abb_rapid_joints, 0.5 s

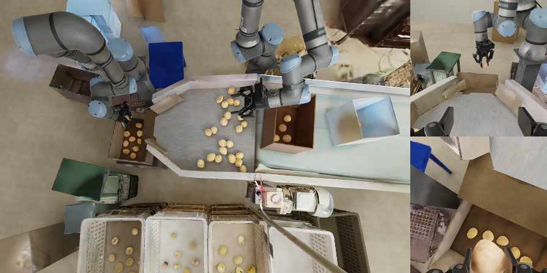R joints -87 -111 -155 -10 99 -101, 261 -459 405, -10 16 -98, 97 24 -6, 40. L joints -73 -81 -123 -104 36 134, 359 128 746, -12 -88 -46, -99 13 0, 77. Camera 687 -26 1725, -19 2 -98, 11 99 -1
T_ROB_R: MoveAbsJ [-86.6,-111.0,-154.5,-10.2,99.3,-101.1], vmax, fine, tool0;
T_ROB_R: g_MoveTo 40.4;
T_ROB_L: MoveAbsJ [-73.3,-80.5,-123.5,-104.0,36.4,133.5], vmax, fine, tool0;
T_ROB_L: g_MoveTo 77.3;

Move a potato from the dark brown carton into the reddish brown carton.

T_ROB_R: MoveAbsJ [-61.9,-92.4,-160.7,-0.2,107.9,-93.4], vmax, fine, tool0;
T_ROB_R: g_MoveTo 0.5;
T_ROB_L: g_MoveTo 77.2;
